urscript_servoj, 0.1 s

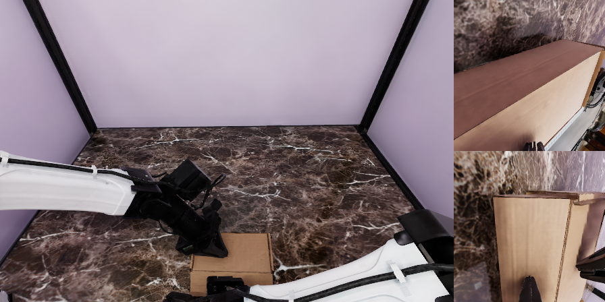R joints 97 124 87 -49 44 0, 100 16 42, 69 8 -72, 72 -2 69, 0. L joints -54 104 62 -21 31 -55, 166 18 63, -20 -63 -75, -5 -76 65, 0. Camera -87 1 580, 76 0 -65, 0 -100 -1
servoj([1.6862, 2.1598, 1.5123, -0.8525, 0.7752, -0.0061]) # right
rq_move(255) # right
servoj([-0.9427, 1.8112, 1.0866, -0.3600, 0.5494, -0.9685]) # left
rq_move(255) # left

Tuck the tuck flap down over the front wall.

servoj([1.6787, 2.1590, 1.5040, -0.8365, 0.7711, -0.0166]) # right
servoj([-0.9421, 1.8186, 1.0720, -0.3269, 0.5513, -0.9686]) # left
